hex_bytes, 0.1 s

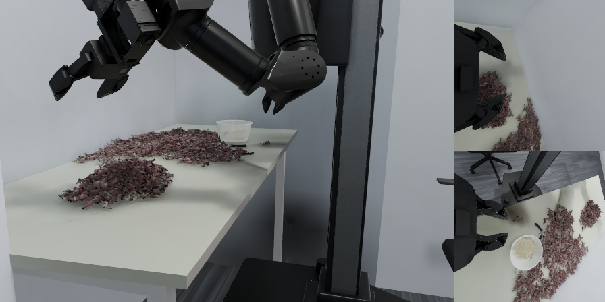R 173 186 1636, -36 86 -37, -73 -1 68, 36. L -316 78 876, -64 59 49, 61 0 79, 92. Camera 304, 0 21 98, 100 -1 0

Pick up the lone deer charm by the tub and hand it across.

7F27F780C7ED8097F6A72800800800800800800000
